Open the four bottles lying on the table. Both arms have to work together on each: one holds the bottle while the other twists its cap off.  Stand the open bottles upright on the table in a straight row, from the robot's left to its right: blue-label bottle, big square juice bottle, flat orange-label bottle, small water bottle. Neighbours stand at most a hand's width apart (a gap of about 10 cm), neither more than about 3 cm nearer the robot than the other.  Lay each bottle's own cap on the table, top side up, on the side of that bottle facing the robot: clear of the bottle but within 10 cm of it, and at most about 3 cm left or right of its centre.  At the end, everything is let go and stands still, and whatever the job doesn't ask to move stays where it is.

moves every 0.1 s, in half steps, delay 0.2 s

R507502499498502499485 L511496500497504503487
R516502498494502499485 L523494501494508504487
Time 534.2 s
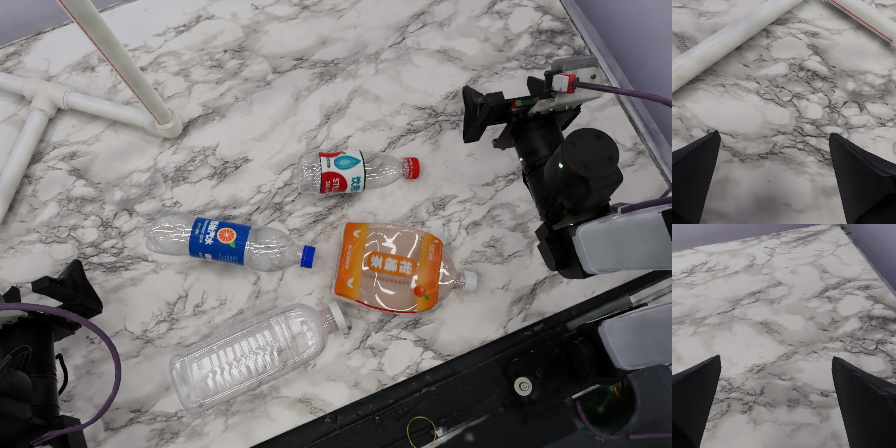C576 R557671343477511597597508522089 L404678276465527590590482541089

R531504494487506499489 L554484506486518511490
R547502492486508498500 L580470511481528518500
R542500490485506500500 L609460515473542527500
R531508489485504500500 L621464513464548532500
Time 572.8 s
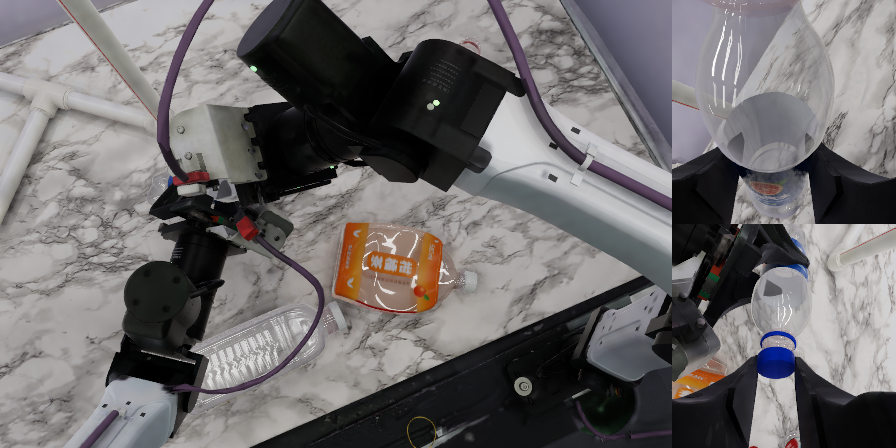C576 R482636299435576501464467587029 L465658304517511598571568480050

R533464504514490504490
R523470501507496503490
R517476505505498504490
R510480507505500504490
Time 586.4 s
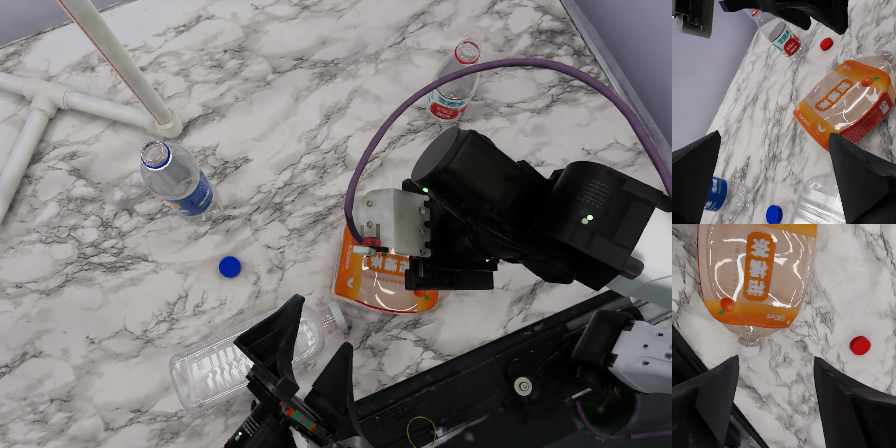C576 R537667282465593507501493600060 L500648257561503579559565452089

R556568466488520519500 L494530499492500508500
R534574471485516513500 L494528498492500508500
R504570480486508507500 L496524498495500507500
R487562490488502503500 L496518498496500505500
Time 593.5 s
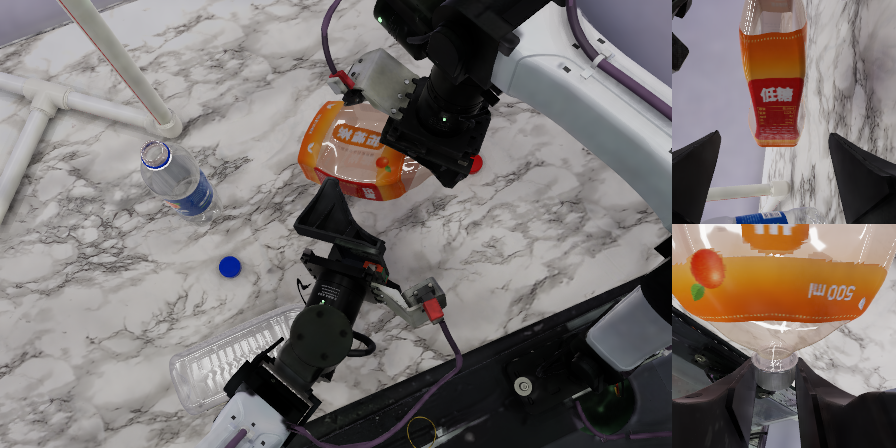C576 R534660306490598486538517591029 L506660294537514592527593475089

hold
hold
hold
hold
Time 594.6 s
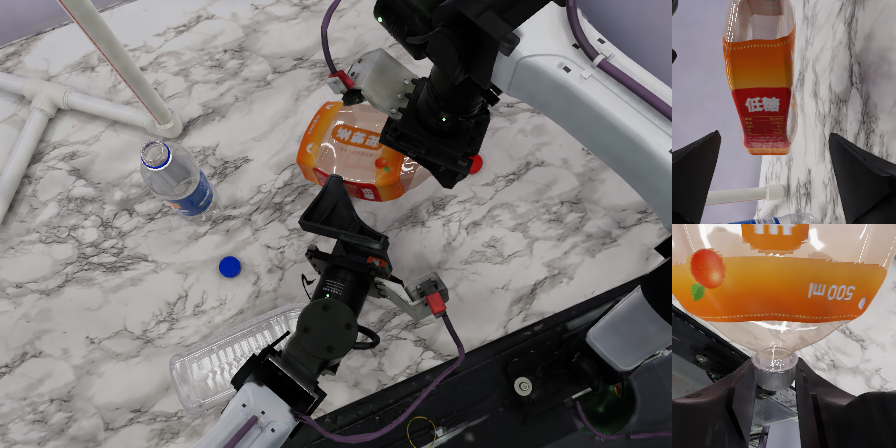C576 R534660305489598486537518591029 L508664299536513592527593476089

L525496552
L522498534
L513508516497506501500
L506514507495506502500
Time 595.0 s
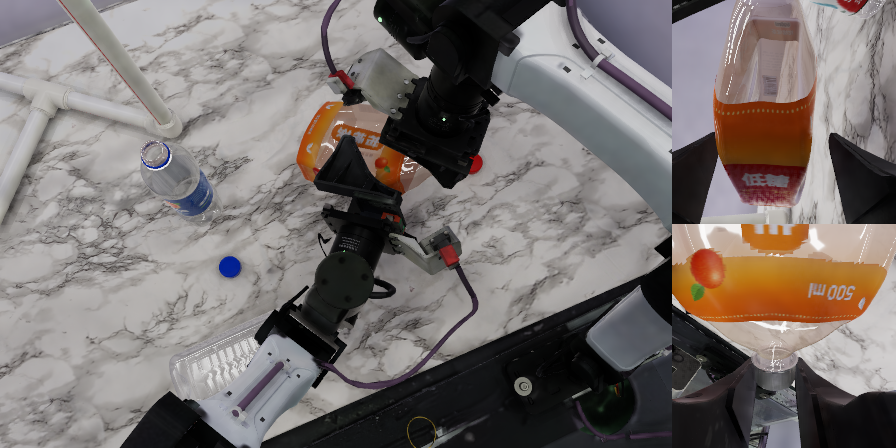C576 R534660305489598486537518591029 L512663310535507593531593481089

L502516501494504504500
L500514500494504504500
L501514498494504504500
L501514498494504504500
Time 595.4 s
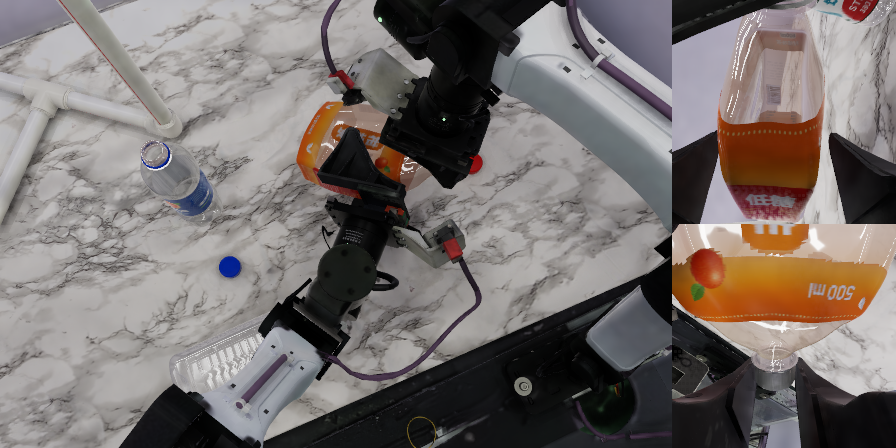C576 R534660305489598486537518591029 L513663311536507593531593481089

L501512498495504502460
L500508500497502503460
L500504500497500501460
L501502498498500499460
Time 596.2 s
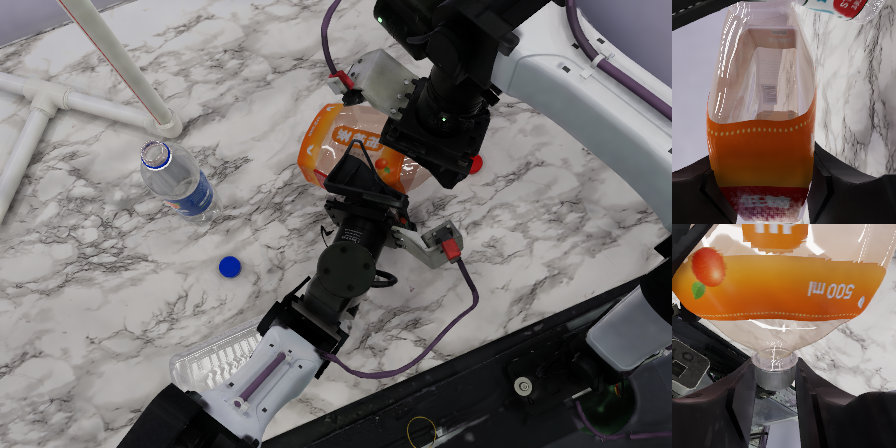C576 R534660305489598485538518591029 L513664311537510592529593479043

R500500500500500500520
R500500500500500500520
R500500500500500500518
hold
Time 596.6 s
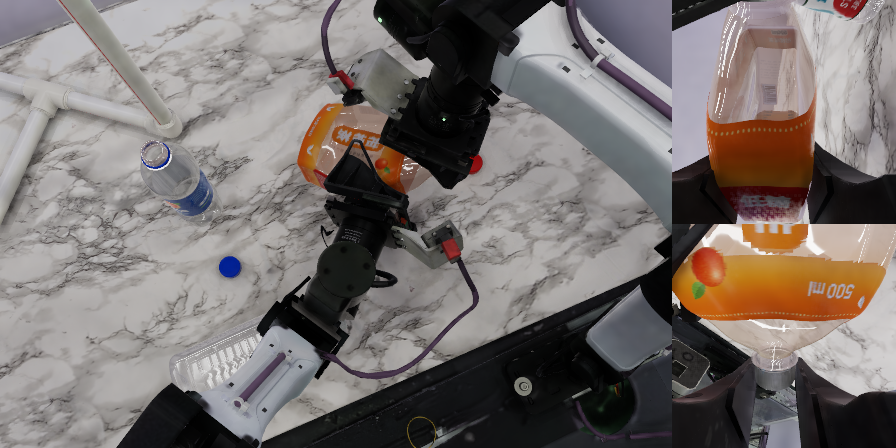C576 R534660305489598485538518591046 L513665311537511592528593478043

L502492501
L502492501
L502492501
R512496497 L502492501
R523492492 L500492500
R524492491498522510500 L500494500
R523490488497544523500 L500496500
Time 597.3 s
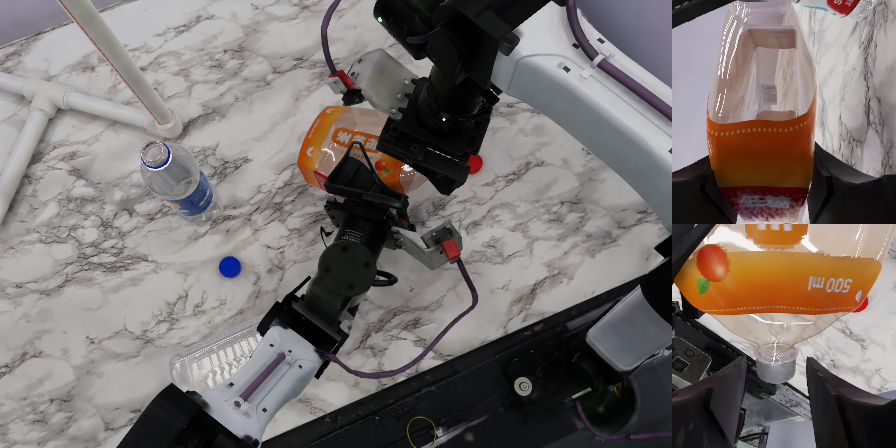C576 R534660306489598485538518591048 L513665311537511592528593477043

R516490487493566536500
R502488490491580546500
R489490495488584554500
R479494498484584556500 L498504499
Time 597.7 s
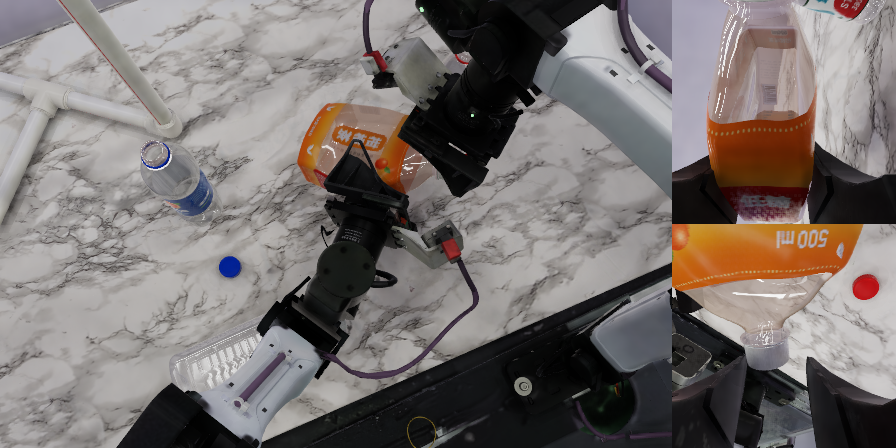C576 R539658304475596488557525578048 L513664311537509592529593479043

R476494500481584559500 L498504499
R472492503479582563500 L498504499
R473488508478582567500 L501504498
R474486510479580569500 L501504498
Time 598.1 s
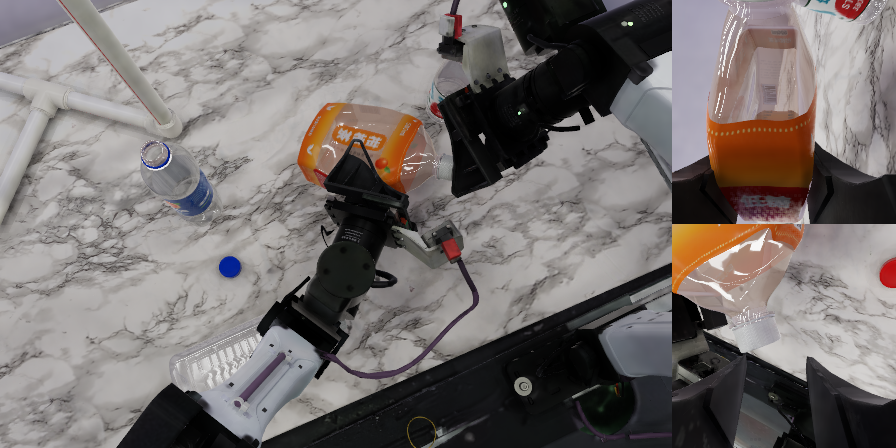C576 R540659303449586497576546546048 L513664311537509592529593479043

R475482513473578571500 L500504500
R476480516472574575500 L498504499
R479480519465570576500 L498504499
R482480521460566577500 L500504500
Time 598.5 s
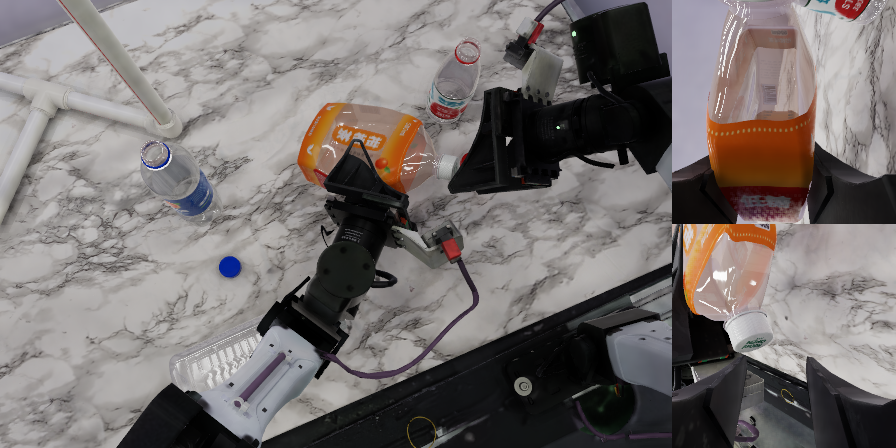C576 R539659302429569513570571506048 L513664311537509592529593479043

R486480522454560576526 L501504498
R491478525451554573526 L501504498
R495478526456544566520
R497476523462534558500
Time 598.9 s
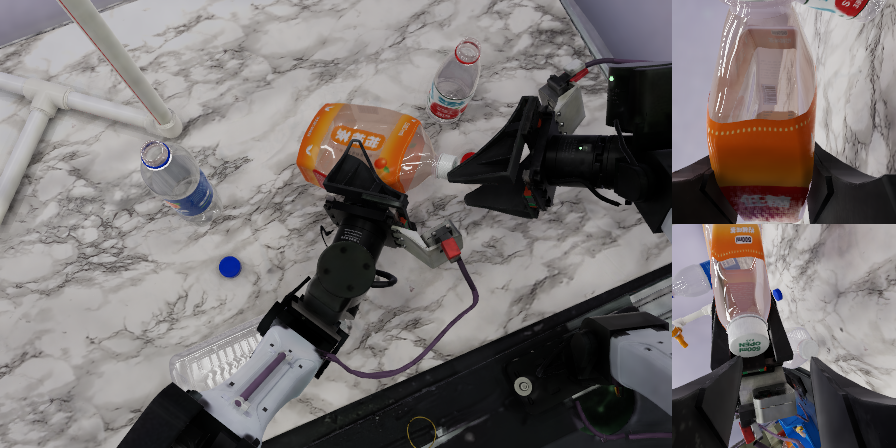C576 R538660303417548526539586467072 L513664311536509593529593479043

R497476516474520545500
R499476513483512534500
R499482506492506523500
R500492500496502514500
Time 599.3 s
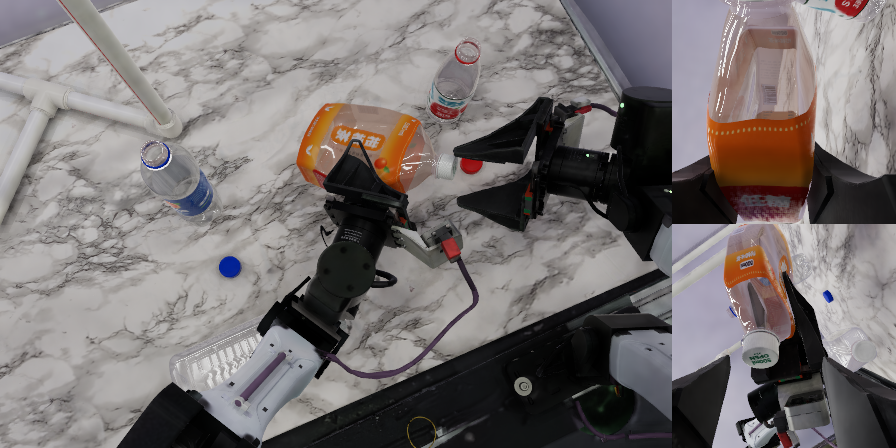C576 R538658306412535533513584447074 L513664311536509593529593479043

R500500496499500508500
R500502496
R501504494
R501506494
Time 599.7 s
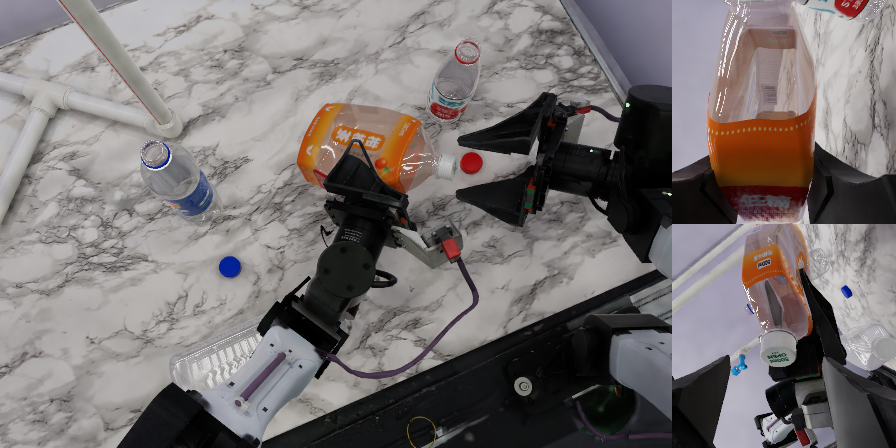C576 R538657307411531533508583445074 L513664311537509593529593479043

R501506494
R500504496
hold
hold
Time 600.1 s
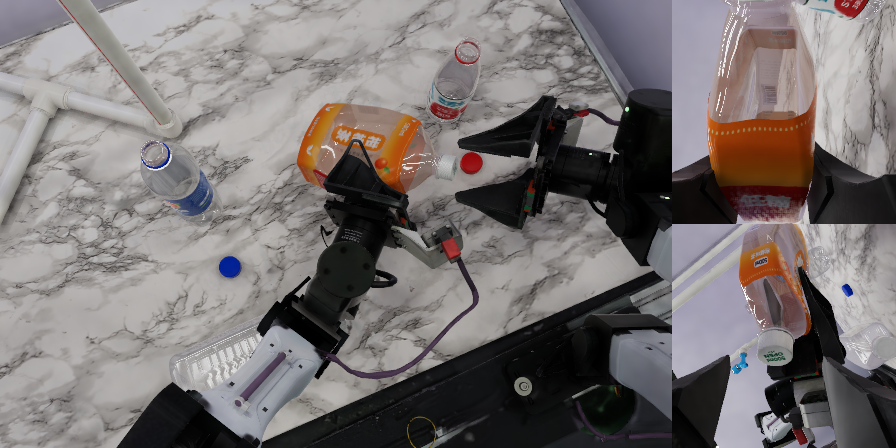C576 R538657306411530533508583445074 L513664311537509593529593479043

hold
hold
hold
hold
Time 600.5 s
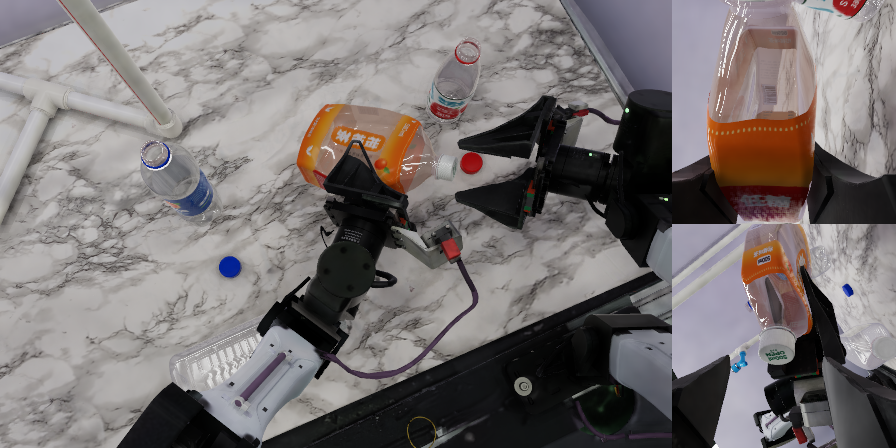C576 R538657306410529533507584446074 L513665311537510593529593479043

R497502501498500499480
R493502501498500499480
R484504502499500497485
R476506505498500495500
R476508505
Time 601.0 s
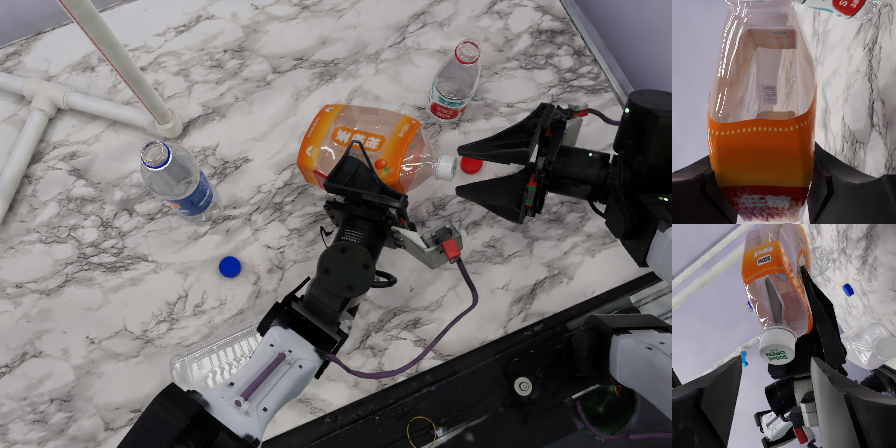C576 R537657306410529533507583445055 L513665311537510593529593479043

R483508510499504493500
R493506512501506494500
R495504511502506496500
R496504509
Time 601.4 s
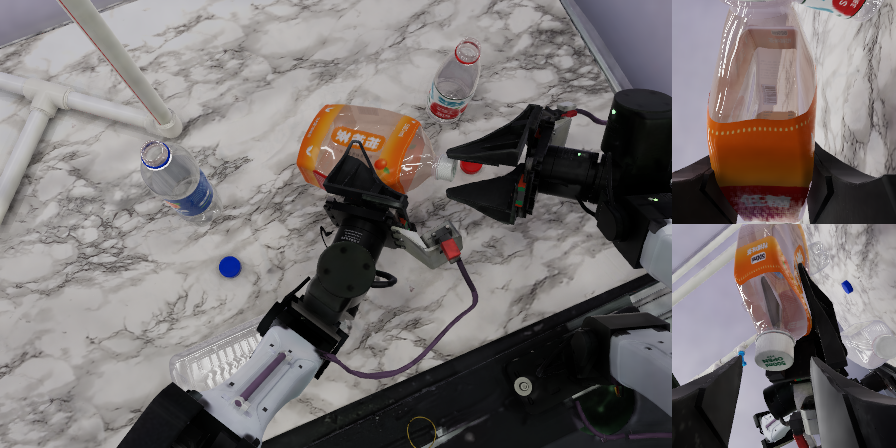C576 R534658305410531532509582444055 L513665311537510593529593479043

R497504507
R496504505
R498504506
R498502504501502498460
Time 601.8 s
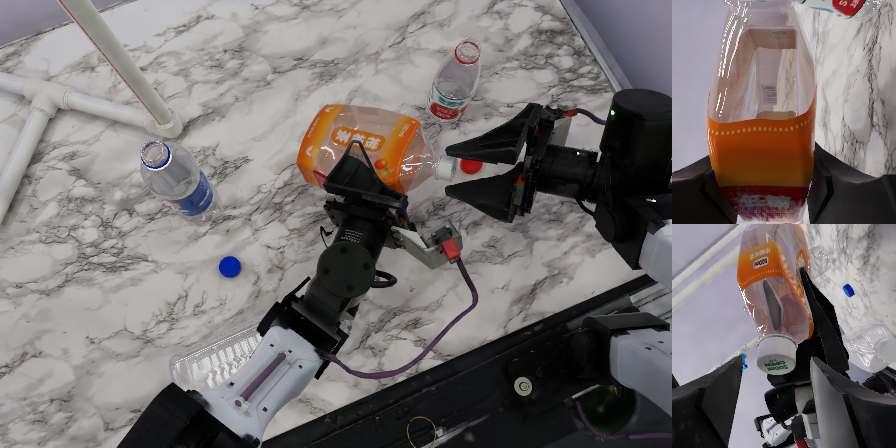C576 R534658306411531533508583444055 L513665311537510593529593479043

R499502502501500498460
R500500500501500498460
R500500500500500500472
R500500500500500500472
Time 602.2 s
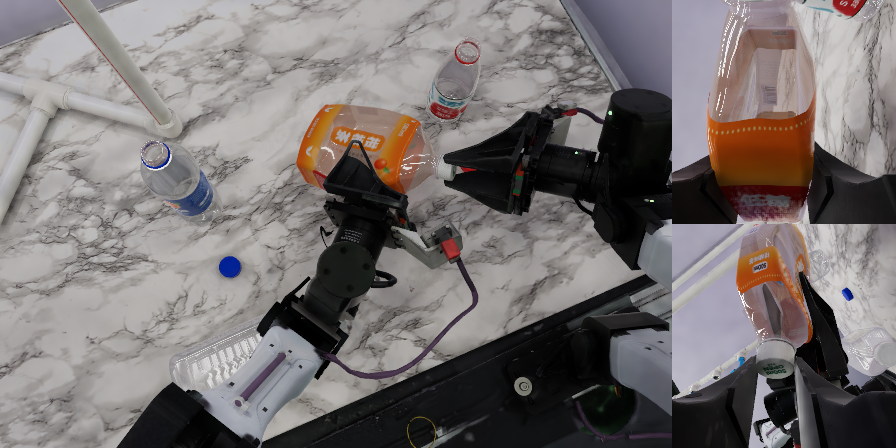C576 R534658307411532534508583445030 L513665311537510593529593479043

R500500500500500500472
R499498502524490491490
R499496502550482480490
R498492504589466465490
R498486504622454455490 L499496502
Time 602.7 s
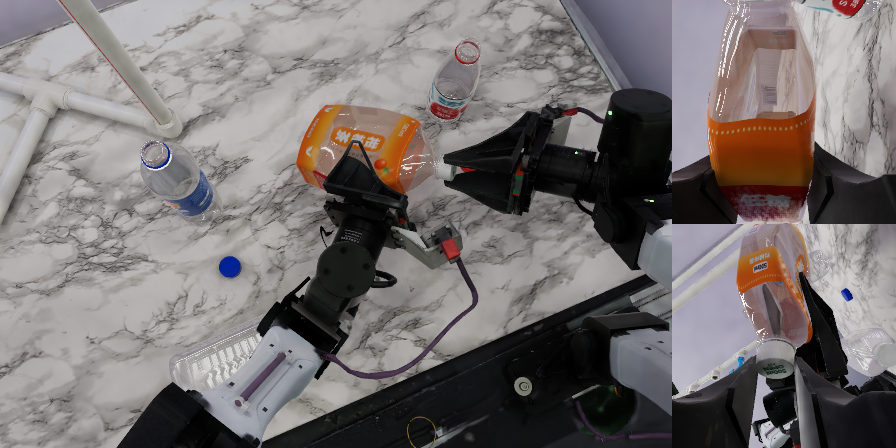C576 R534659306411532533511585449030 L513665311537510592529593478043

R497482503648446446490 L499494502
R497482501663442442490 L501494503
R499482497670438439490 L502496501
R499482497671436437490 L504496502
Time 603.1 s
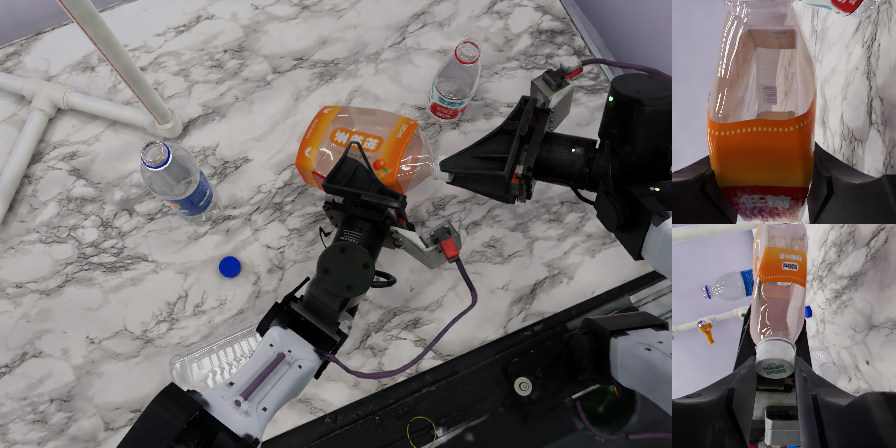C576 R534658307412533533537593506030 L512665311536510593529593478043

R500482496669436438490 L504496502
R501482494669436438490 L502496501
R501484492669436438490 L502496501
R502488490669434438490 L502496501
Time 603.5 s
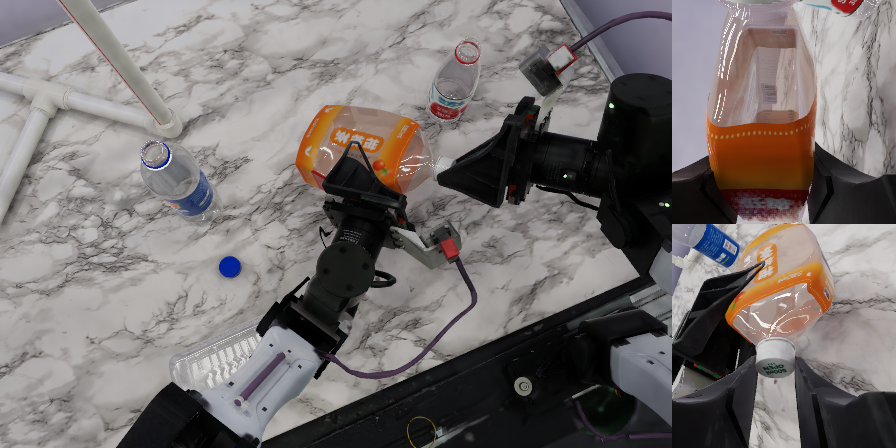C576 R533656306412534533547545576030 L512665311536510593529593478043

R504494491664436438490
R506500492657438439490 L503502499
R514498493636448448490
R519496491616456454490
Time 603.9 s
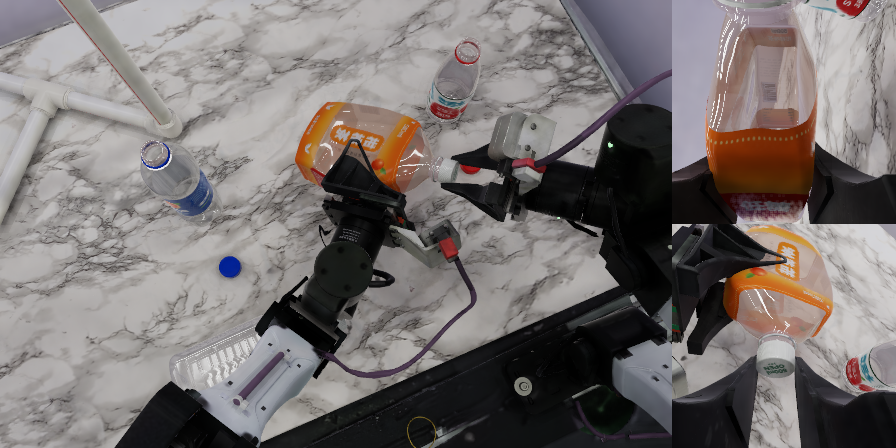C576 R533654304412534533521465591030 L512664311537509592530593479043

R531490489579470469490
R539486486547482481490
R539490484522488490490
R533496479507490494490 L499494502
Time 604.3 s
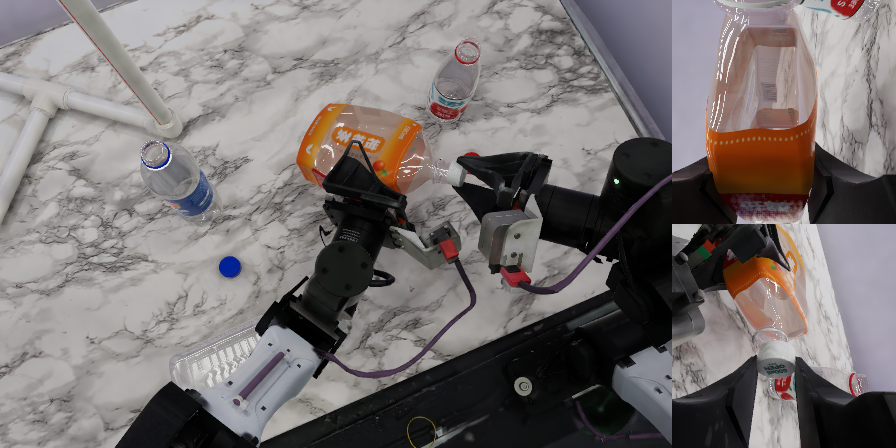C576 R537651303413533536498424565030 L513665311537511592529593477043

R514494478501488498490 L499492502
R502486479502488501490 L499492502
R496480485503490503490 L499492502
R496478489503492503490 L499492502
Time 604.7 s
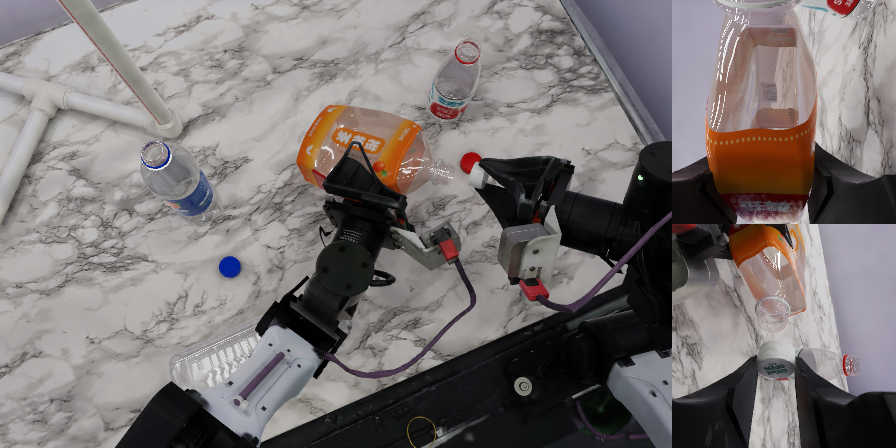C576 R541654301414536536495424564030 L513666311537511592528593477043

R496476494503494503490 L502492501
R498478495503496503490 L502494501
R497480497 L502494501
R499490497 L501494503
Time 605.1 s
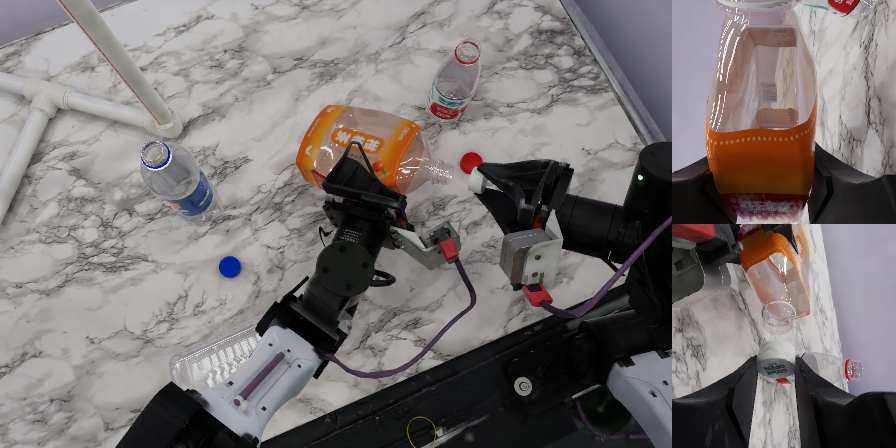C576 R541653301413536534493423564030 L512666311537511592529593477043

R499496497 L499494502
L499494502
L501494503
L499496502
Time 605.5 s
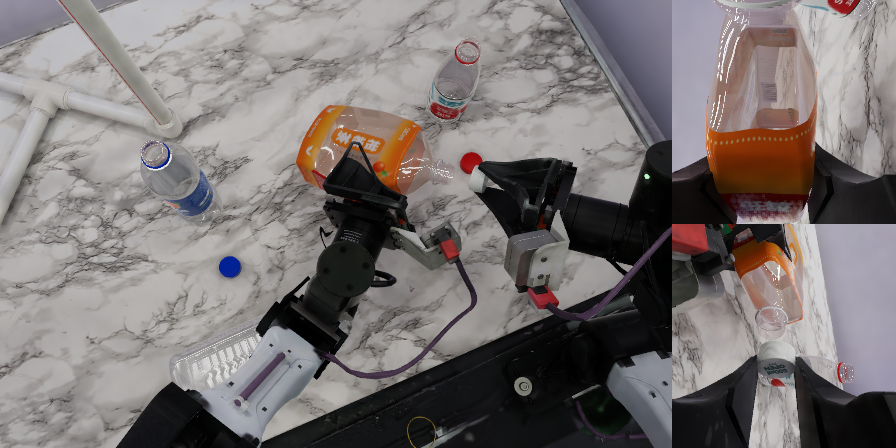C576 R541651300412534533494423563030 L513665311537511592529593478043

L499496502
hold
hold
hold
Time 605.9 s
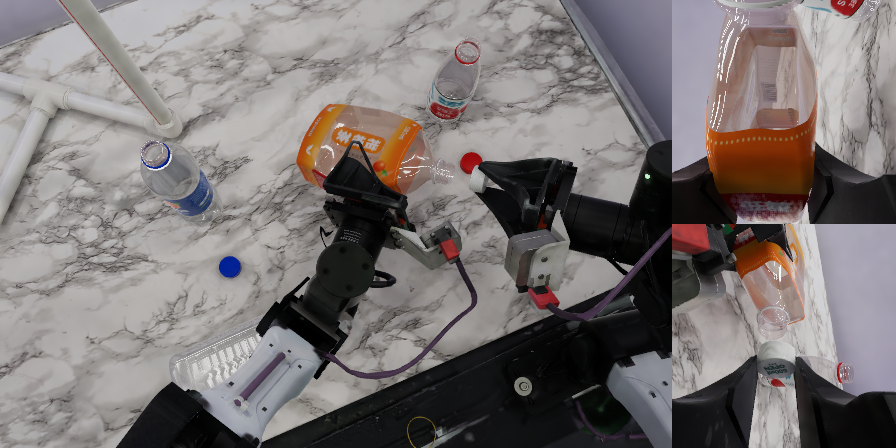C576 R541651300412534533494423563030 L513665311537510592529593478043

L500498504495502491490
L501498507491504485490
L506498516481510463490
L509500524471516446490
L506502535457522423490
L509506539447528407490
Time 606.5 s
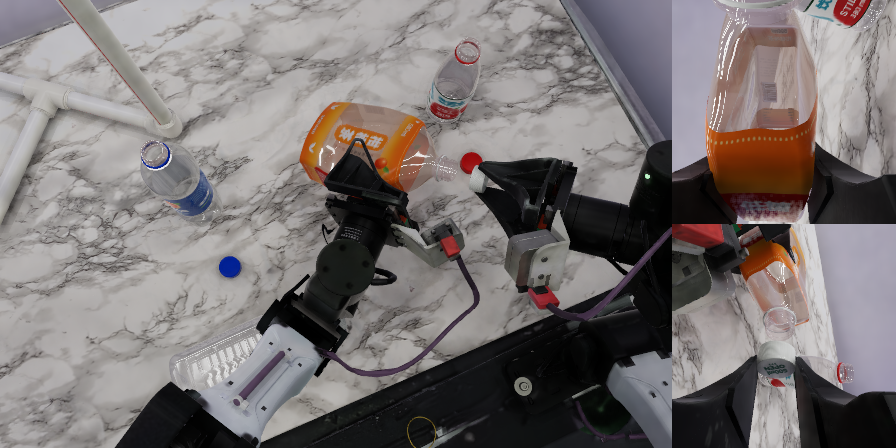C576 R541651300412534533494423563030 L514664313540509591538589474043

L518508538438534397490
L528514536433540393490
L535524530432542401490
L535538524432542410490
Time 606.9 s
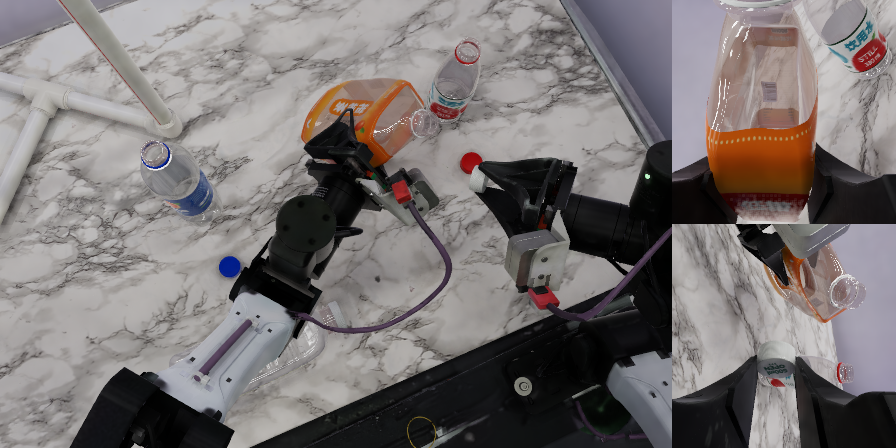C576 R541651300412534533494423563030 L511656322552502586569558457043

L533550514439538425490
L531550509445534437490
L524566500460526456490
L518582495473518473490
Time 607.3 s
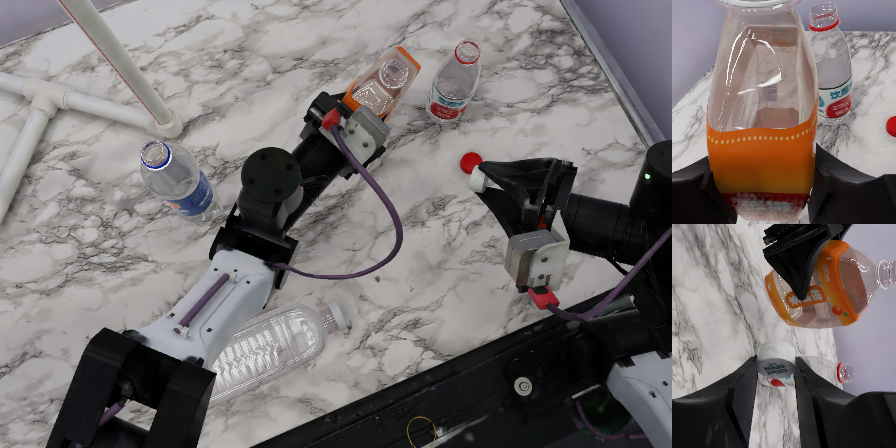C576 R541651300412534533494423563030 L513658329564499577576516437043

L508586491482510486490
L506582492488508493490
L501562494491504496490
L500544496493504497490
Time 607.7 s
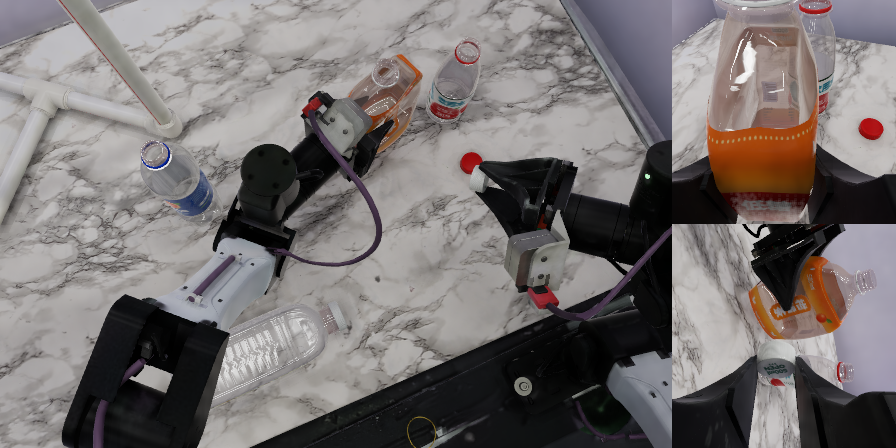C576 R541651300412535533494423563030 L515667329568499573573502432043

L498532495494504498490
L498528495494504498490
L498530495492502499490
L497534497492502499490
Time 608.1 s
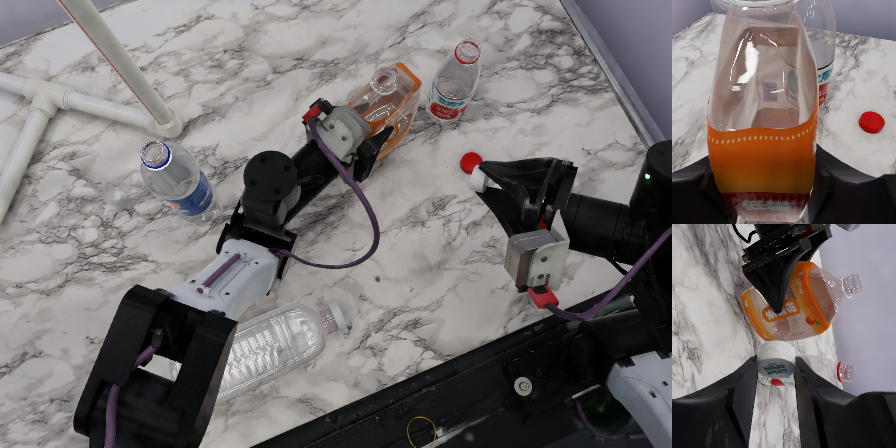C576 R541651300412535533494423563030 L515669329569497572572502431043

L497534497489502500490
L497536497489502500490
R497506501501496494490 L495532496491502500540
R493512501498494488490 L494524498493502501540
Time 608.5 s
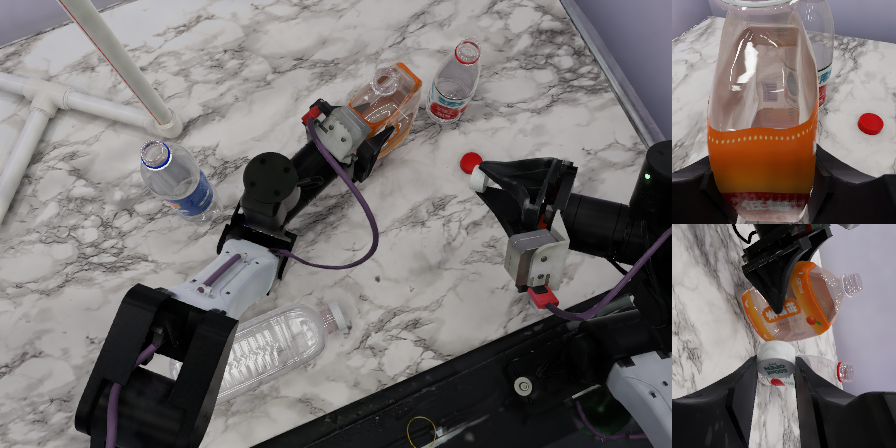C576 R541651300412535533494423563030 L515670329569497572572501431043

R484528502496488470490 L487508490496500500540
R476550500492480453490 L479498482497500501512
R470572498489472430490 L463490460497500501507
R474588500491468415490 L447478440
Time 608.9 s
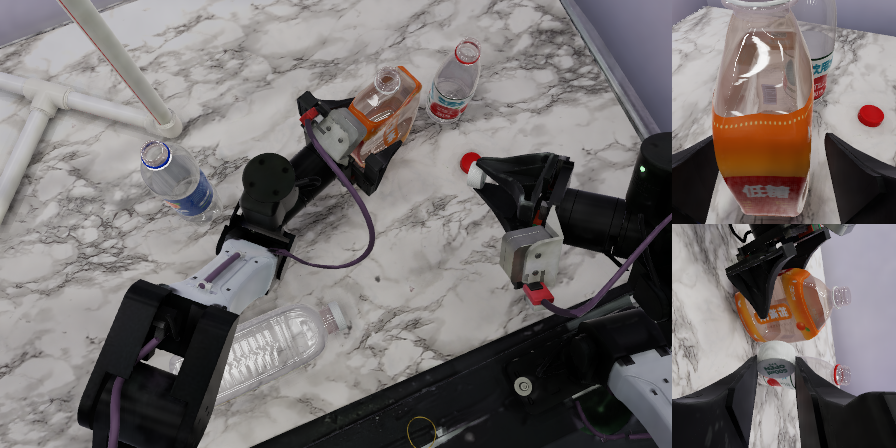C576 R538652301414542529484424563030 L514672329570499572572499430085

R478596499494464404490 L430448424
R486596498495462400490 L425412422510500498500
R491592500499462397490 L431404413501498507500
R493588501499462397490 L439416404490494518500
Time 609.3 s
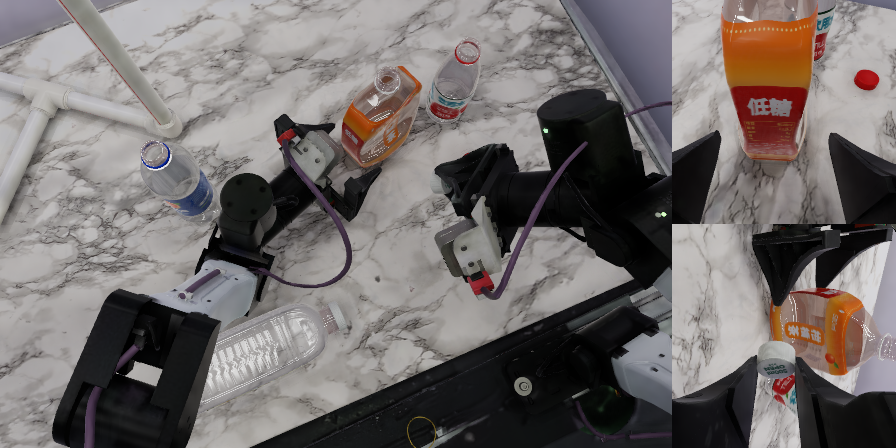C576 R529663302433574510445442560030 L504675319569505572573495431089

R497574503503462403490 L459442399474492530500
R500570504503464408490 L468474399460492542500
R511568500505468419490 L463508395449490552500
R516568498502472429490 L455542382441490561500
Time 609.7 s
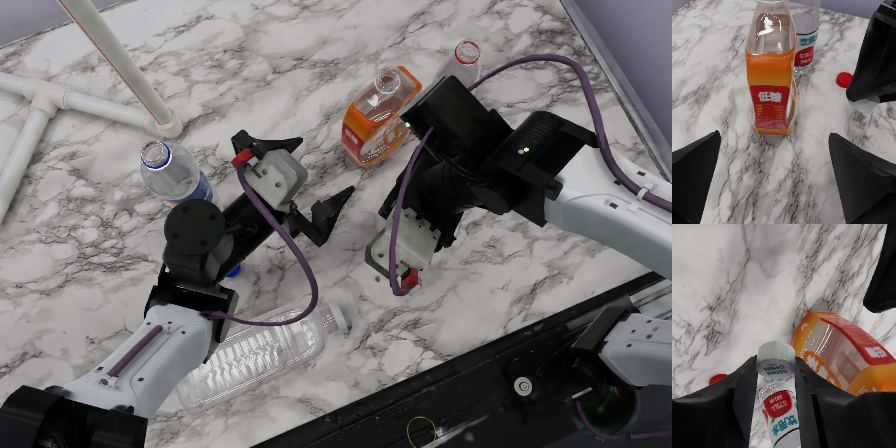C576 R522675304471596501415473546030 L496657307566511574575498434089

R527572492501480448490 L443558371436494566500
R532572492500488465490 L430552365438496567500
R533566490499492478490 L428538379448498560500
R530562487497492486490 L436524392455502554500
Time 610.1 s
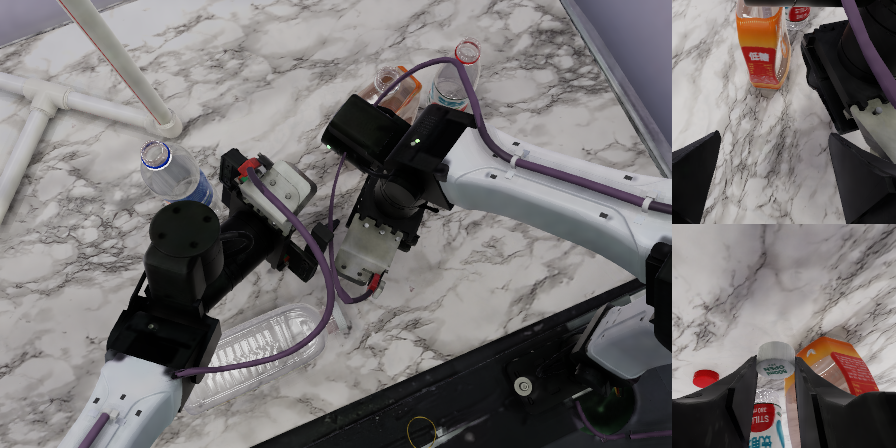C576 R520685305495600501407495538030 L491657294557542571578501437089

R526554485497492488490 L451520411464504543500
R522546484496494489490 L466520428471506536500
R522534484496494489490 L477516447481506524500
R523526482494494489490 L486508461488506517500
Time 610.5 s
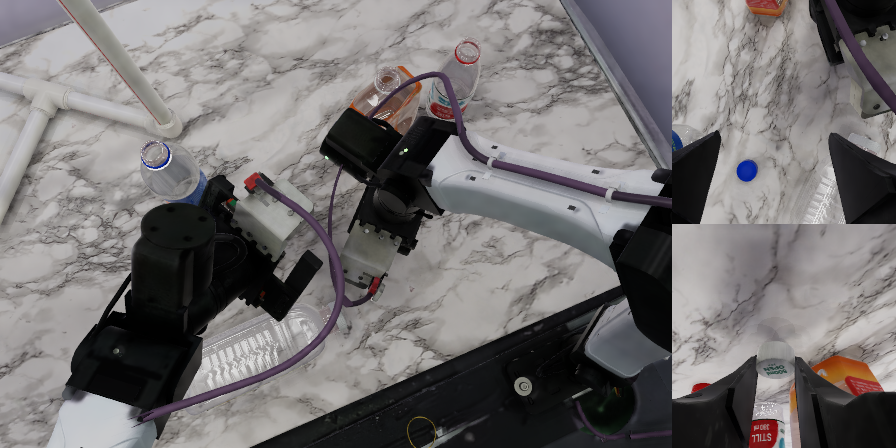C576 R521691305496600502407495537030 L484658284546564562578505438089

R527524479493494486490 L493496475495504511500
R529524478493494486490 L496488483500504509500
R529522478493494486490 L498486488504504506500
R529522478493494486490 L500486489504506506500
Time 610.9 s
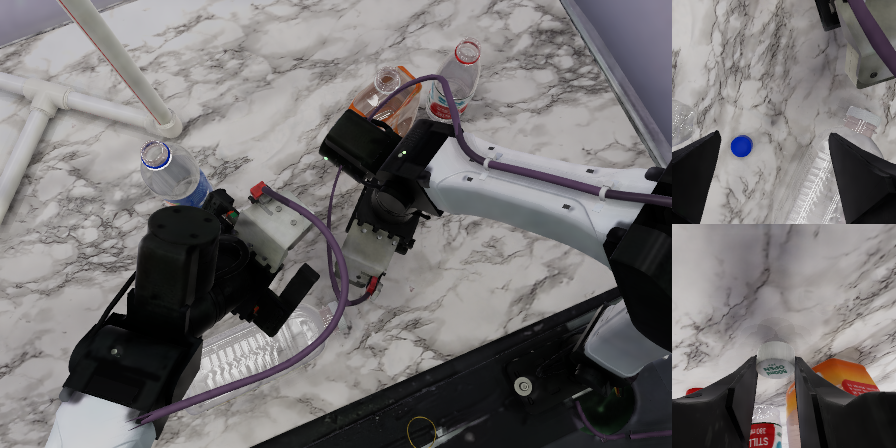C576 R520692306495600503407494537030 L482661281543570558578504437089

R527518479493494486490 L502486490505506504500
R520512485493496491490 L501492494
R514506489496498494490 L500498496
R509502493
